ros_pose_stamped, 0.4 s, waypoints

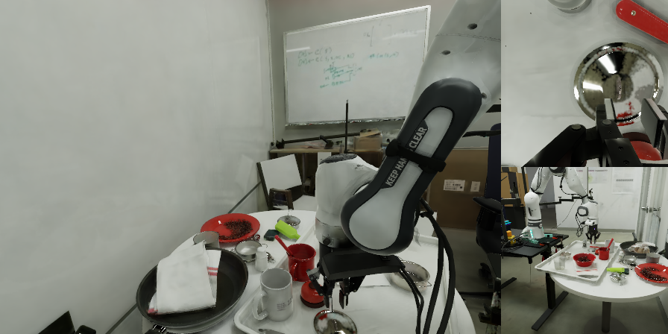R 511 103 77, 0 0 -100, 79 62 0, 24. Camera 390 579 527, 56 -79 -24, -83 -56 -7
pose: {position: {x: 0.5115, y: 0.1031, z: 0.0770}, orientation: {x: 0.438, y: 0.899, z: 0.001, w: 0.000}}
gripper: {position: 0.0240}

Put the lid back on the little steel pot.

pose: {position: {x: 0.5120, y: 0.1026, z: 0.0261}, orientation: {x: 0.434, y: 0.901, z: 0.001, w: -0.001}}
gripper: {position: 0.0244}
